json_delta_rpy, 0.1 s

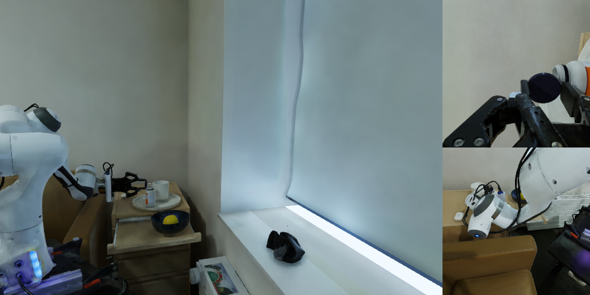R 636 321 166, 75 -66 -2, 0 3 -100, 38. Camera -217 -859 547, 78 61 -13, 61 -79 -1

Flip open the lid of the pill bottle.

{"arm": {"position": {"x": -0.3, "y": -0.2, "z": 0.1}, "grip": 0.00}}
